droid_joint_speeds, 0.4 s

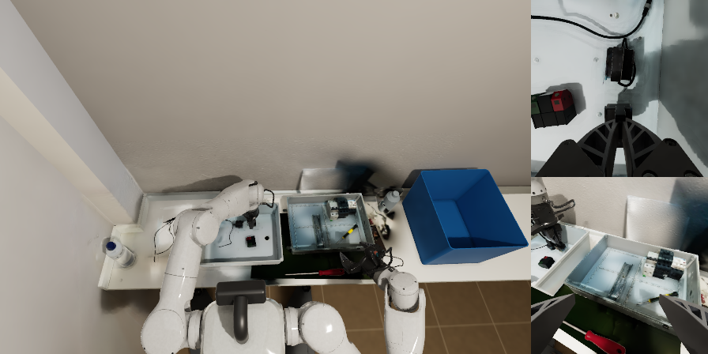R joints 12 56 -7 -130 56 32 48, 261 -399 260, 74 34 -58, 40 -92 -2, 89. L joints 163 101 -120 -58 95 -31 47, 483 -16 71, 0 0 -100, 100 2 0, 9. Camera -92 -48 1341, 54 -3 -84, -4 -100 1

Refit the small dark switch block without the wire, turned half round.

[0.00, 0.00, 0.00, 0.00, 0.00, 0.00, 0.00, 0.01, 0.01, 0.00, 0.00, 0.00, 0.00, 0.00, -0.01, 1.00]
